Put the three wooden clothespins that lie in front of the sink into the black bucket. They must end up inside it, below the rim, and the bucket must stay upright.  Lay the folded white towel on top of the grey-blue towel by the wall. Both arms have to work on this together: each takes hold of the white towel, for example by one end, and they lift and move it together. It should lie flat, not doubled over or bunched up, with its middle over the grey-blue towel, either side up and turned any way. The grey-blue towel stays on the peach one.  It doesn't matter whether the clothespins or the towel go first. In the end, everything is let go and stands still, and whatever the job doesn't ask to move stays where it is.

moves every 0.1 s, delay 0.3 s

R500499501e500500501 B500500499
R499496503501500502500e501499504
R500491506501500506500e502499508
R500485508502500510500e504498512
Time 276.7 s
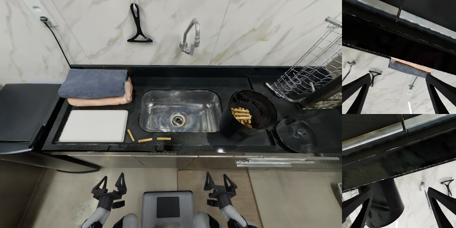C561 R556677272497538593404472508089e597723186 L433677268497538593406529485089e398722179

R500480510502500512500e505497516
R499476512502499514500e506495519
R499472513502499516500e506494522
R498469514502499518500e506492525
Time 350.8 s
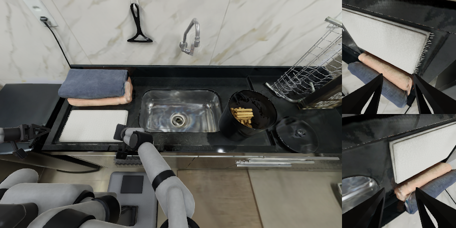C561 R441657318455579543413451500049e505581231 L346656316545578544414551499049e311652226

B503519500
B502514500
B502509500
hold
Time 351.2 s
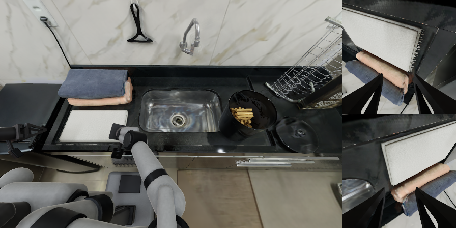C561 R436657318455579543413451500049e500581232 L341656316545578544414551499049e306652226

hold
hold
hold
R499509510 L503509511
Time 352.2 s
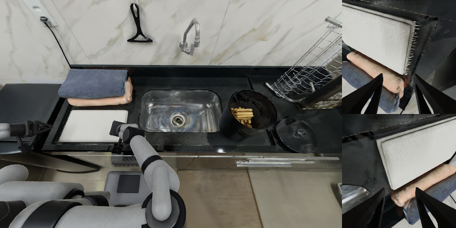C561 R433664324455579542413450501049e498582242 L340664323545579543414550497049e303654231

R496511510 L504504511e499498505
R495511510 L505508510e500499504
R495512509 L507511507
R495509507 L506507506
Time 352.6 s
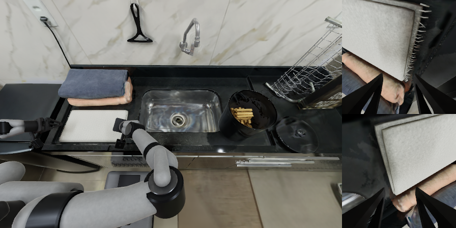C561 R431672333455579542413450501049e498586255 L343672332545578543414551498049e304657238

R497507507 L504503506
R498505507 L504503505
R498504507 L503502504
R498504506 L504502504
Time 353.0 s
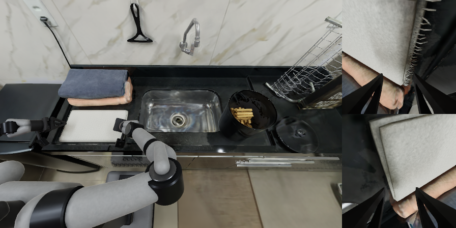C561 R430677335455579542413450501049e497588260 L345677335544578543413550498049e304658239

R498504506 L504502504
R499503506 L504502504
R499501505 L502499503
R501499504 L501497502
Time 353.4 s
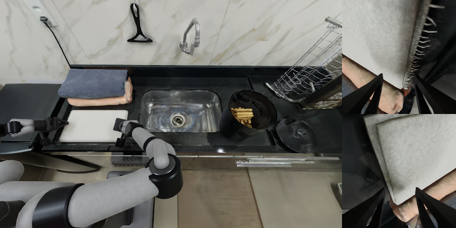C561 R428680336455579542413450501049e497590263 L346680336544578543414550498049e305660240

R501498503 L500497502
R501497503 L500497501
R501498503 L500497501
R501498503 L500497501
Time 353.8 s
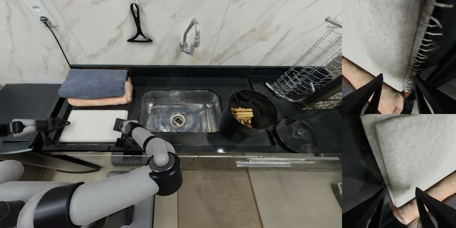C561 R428681337455579542413450500049e497591264 L347681337544578544414550498049e306660241

R501498503 L500497501
R501498502 L500498501
hold
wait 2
R500500501501500499460 L500500500500500500460
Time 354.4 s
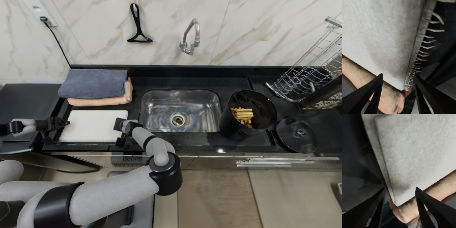C561 R428681337455579542413451500049e497591264 L347680337545578544414550498049e306660241

R500501500501500499460 L500501499500500500460
R500502499500500500465 L501502499500500499466
R495502497500499501484 L504501498500501498486
R493502495500498502490 L506502497500502498492
R493503495499498502491 L506503496499502498492
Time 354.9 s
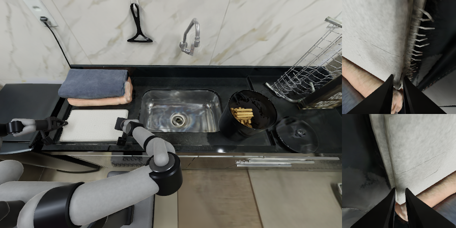C561 R430681339457579544412452500016e497591264 L346680338543579545413549498015e306661241

R493503494499498501491 L506502496499502498492
R493502494 L506501496
R492502494 L506501496
R493502494 L506501496
